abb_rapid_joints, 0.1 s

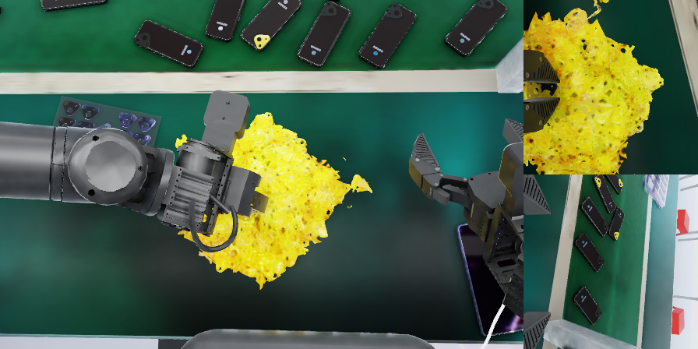R joints 31 -27 -17 -160 -57 64 -28, 372 -225 139, 80 14 -58, 18 -98 0, 108. L joints 86 134 60 -130 148 13 60, 288 67 31, 5 -11 -99, -28 -96 9, 18. Camera 153 3 870, 20 5 -98, 1 -100 -4
T_ROB_R: MoveAbsJ [31.4,-26.8,-17.5,-159.8,-57.3,63.8,-28.0], vmax, fine, tool0;
T_ROB_R: g_MoveTo 107.8;
T_ROB_L: MoveAbsJ [85.7,133.7,60.1,-130.2,148.0,12.7,60.4], vmax, fine, tool0;
T_ROB_L: g_MoveTo 18.1;

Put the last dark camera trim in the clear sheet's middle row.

T_ROB_L: MoveAbsJ [84.4,133.4,60.7,-129.8,149.6,14.2,60.5], vmax, fine, tool0;
T_ROB_L: g_MoveTo 12.5;
